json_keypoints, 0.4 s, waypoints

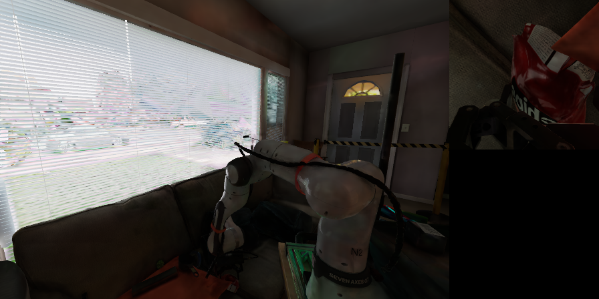R 334 -360 48, -11 12 -99, 97 24 -8, 88. Camera 231 461 894, 15 -97 -17, -99 -15 -1
{"arm": {"points": [348.0, -375.1, 166.2, 282.2, -373.1, 52.2, 386.7, -347.2, 43.6]}}

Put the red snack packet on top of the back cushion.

{"arm": {"points": [347.7, -375.3, 167.4, 286.7, -371.7, 53.1, 381.6, -348.2, 45.3]}}
